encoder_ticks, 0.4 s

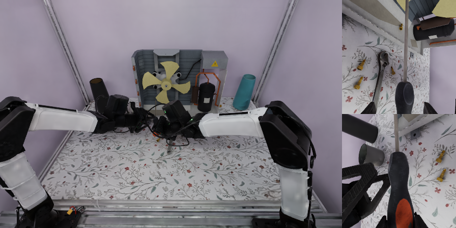R joints 54 114 81 -3 2 63, 333 50 144, 51 63 -60, 5 -71 -70, 32. L joints -34 100 58 11 12 -65, 384 91 151, 58 -64 -50, 8 -57 82, 55. Camera -176 -38 661, 77 4 -64, 4 -100 -1
2660,3345,2966,2010,2071,2770,32,1660,3187,2707,2174,2182,1305,55

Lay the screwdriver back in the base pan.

2659,3330,2971,2009,2078,2767,0,1647,3230,2747,2211,2192,1291,56
